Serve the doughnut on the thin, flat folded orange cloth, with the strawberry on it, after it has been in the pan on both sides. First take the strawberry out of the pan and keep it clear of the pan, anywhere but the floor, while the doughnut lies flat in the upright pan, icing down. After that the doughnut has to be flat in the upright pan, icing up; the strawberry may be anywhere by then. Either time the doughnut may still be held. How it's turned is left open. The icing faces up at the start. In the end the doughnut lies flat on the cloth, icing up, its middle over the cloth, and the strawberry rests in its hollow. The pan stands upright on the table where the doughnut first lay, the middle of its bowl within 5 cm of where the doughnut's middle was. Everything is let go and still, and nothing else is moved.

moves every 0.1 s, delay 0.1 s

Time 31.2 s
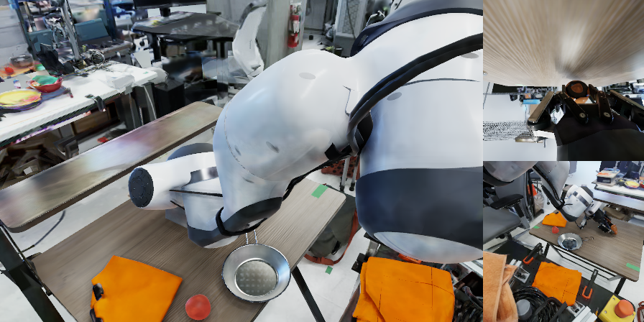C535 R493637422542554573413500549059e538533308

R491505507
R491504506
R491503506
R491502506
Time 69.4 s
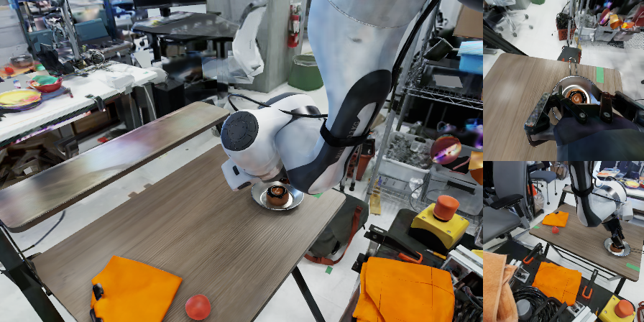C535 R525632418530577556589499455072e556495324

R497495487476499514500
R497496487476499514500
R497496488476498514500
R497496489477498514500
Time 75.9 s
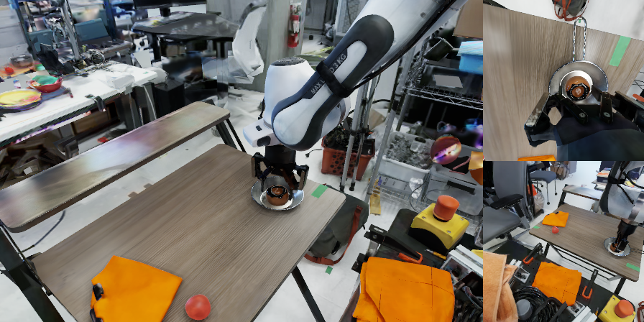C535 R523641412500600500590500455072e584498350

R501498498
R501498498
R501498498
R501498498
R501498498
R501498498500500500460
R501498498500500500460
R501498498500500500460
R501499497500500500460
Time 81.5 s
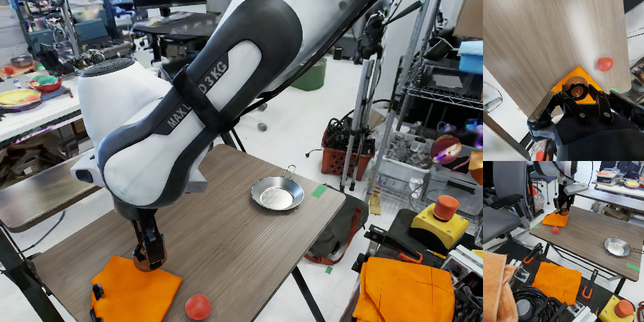C535 R455623347500600499547499412059e552496319

R469521488501507499490
R471525490500507499490
R474524493500506500490
R479524497501504500490
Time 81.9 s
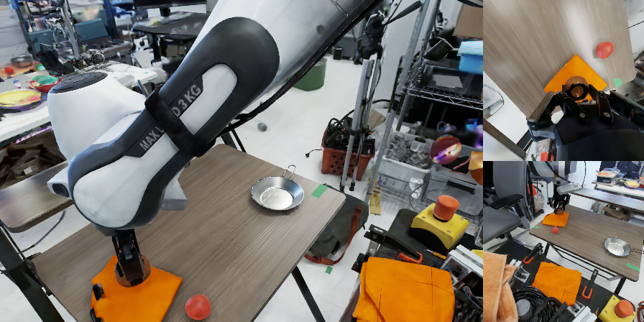C535 R450626343500600499542499409059e549500317

R484523500
R487522502
R488520502
R488516503
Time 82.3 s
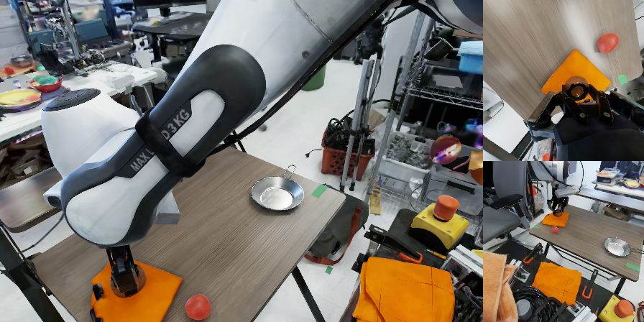C535 R448631341500600499540499409059e547504316

R488515503
R489515503
R489517503
R490517503
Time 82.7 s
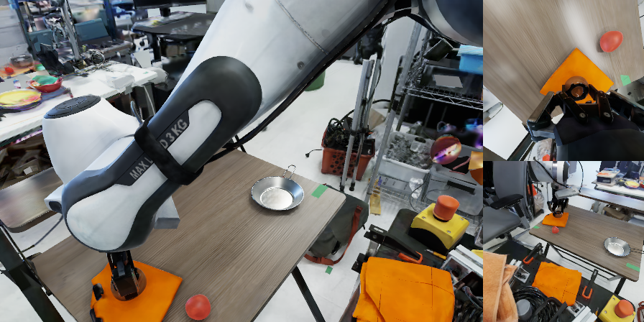C535 R447633341501600498540498408059e546507317

R489515503
R489512503
R489510503
R489509503
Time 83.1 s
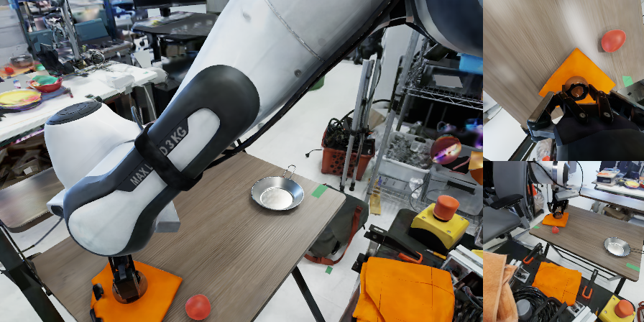C535 R448635341501600498540498408059e545508317

R489508503
R490508502
R492506501
R495504501
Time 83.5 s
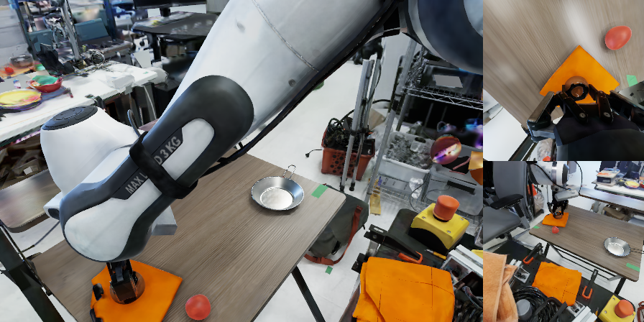C535 R446637342501600500540500408059e544510316

R498501501500500500518
R500500501499500500518
R501500501499500500518
R502499500499500500510
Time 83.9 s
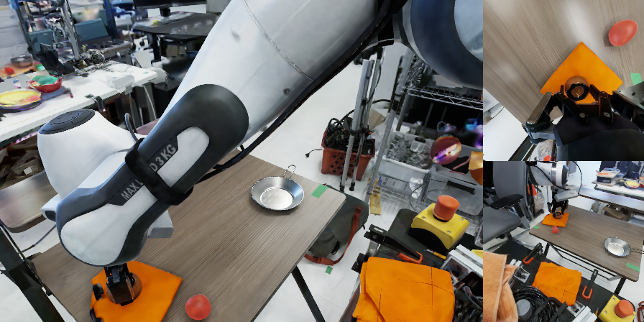C535 R444638342500600500540500408071e544512315

R502499500
R502499500
R502499500
R502499500
R502499499
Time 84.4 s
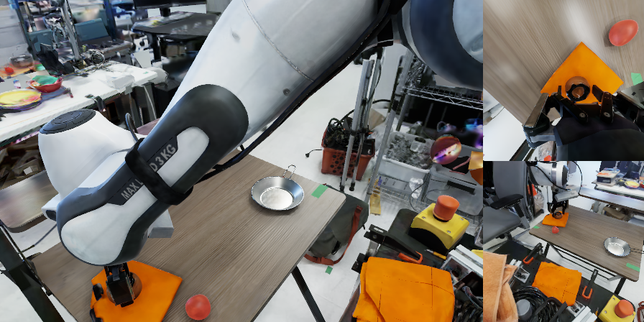C535 R444638342500600500539500408076e544512315

R502499498
R501499498
R501499497
R501499497
R501499498
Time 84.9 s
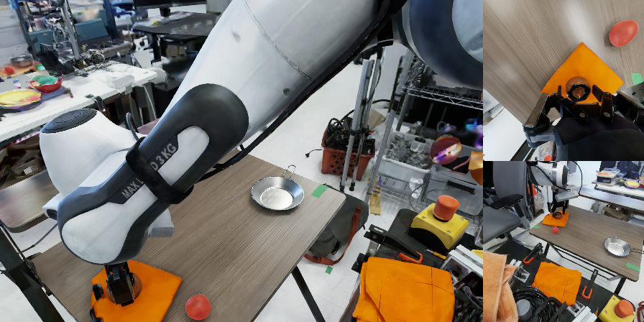C535 R444638342500600500539500408076e544512315

R502499499
R502499499
R502499499
R502499499
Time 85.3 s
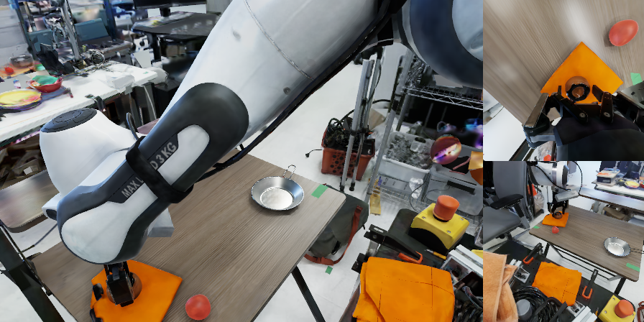C535 R444638342500600499540499408076e544512315

R502499499
R502499500
R502499500
R501498500
R501498500
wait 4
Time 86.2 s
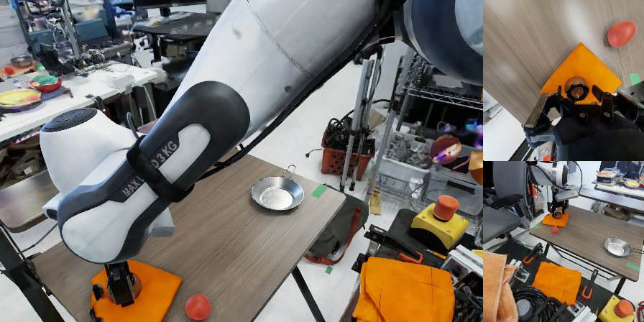C535 R445637342500600499540499408076e544511315

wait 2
R500484501
R500467501
R513462497
R528464492
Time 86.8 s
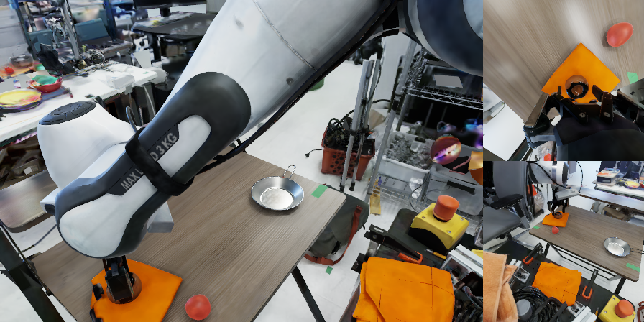C535 R444633342499600500540500408076e545508315

R534474490
R542486487
R545495486
R542500487
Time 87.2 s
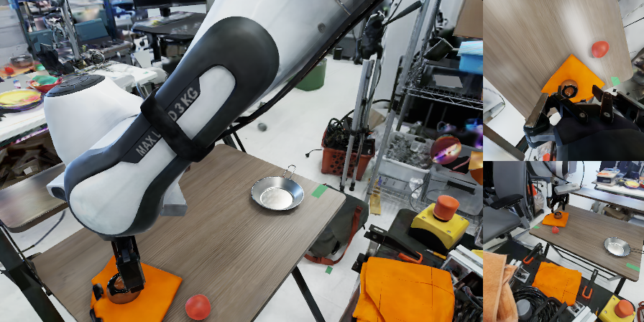C535 R453626340501600499540499408076e549497315

R544502487
R542500488
R538499489
R526497492
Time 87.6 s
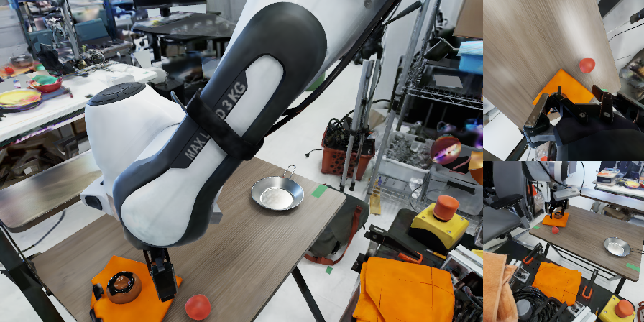C535 R466627337502600498540498408076e554489314

R521496493502500502488
R517496495502500502488
R515498496502500502491
R512498498
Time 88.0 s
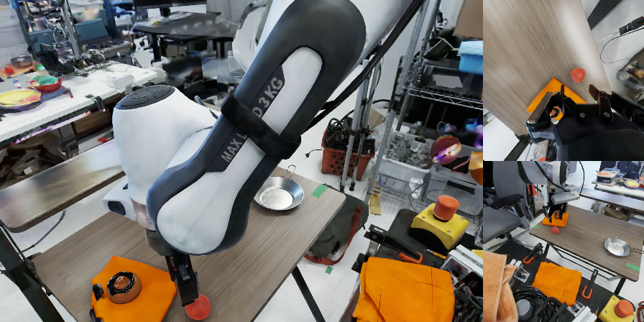C535 R474627334502600498541498409064e558484314

R509498500
R507498502
R505498502
R504498503502501502500
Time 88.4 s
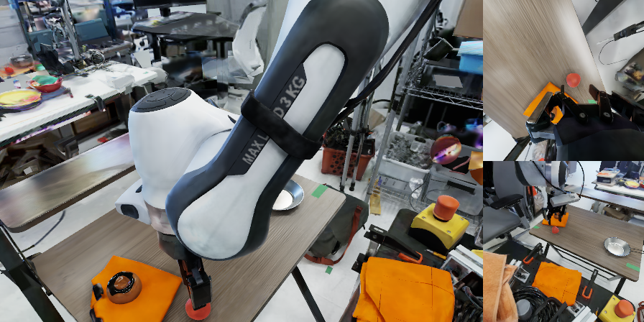C535 R479628333502600498541497409064e560482313

R504499502502501502500
R501498503502501502500
R498498504502501502500
R495498504502500502500
